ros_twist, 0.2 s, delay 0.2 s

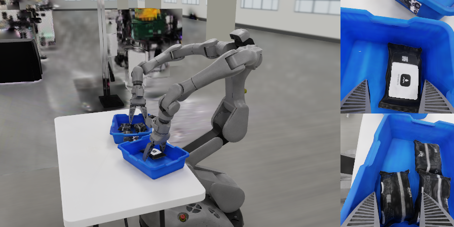R 295 -187 44, 13 55 -83, 99 -7 11, 89. L 312 233 27, 14 -36 -92, -89 -46 5, 111. Base. Camera 695 1705 808, -29 -89 -34, -95 31 0

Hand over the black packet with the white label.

right_twist: {linear: {x: 0.000, y: 0.000, z: 0.000}, angular: {x: 0.00, y: 0.00, z: 0.00}}
right_gripper: {position: 0.090}
left_twist: {linear: {x: 0.001, y: -0.001, z: 0.003}, angular: {x: 0.00, y: 0.00, z: 0.00}}
left_gripper: {position: 0.095}
cmd_vel: {linear: {x: 0.000, y: 0.000}, angular: {z: 0.00}}
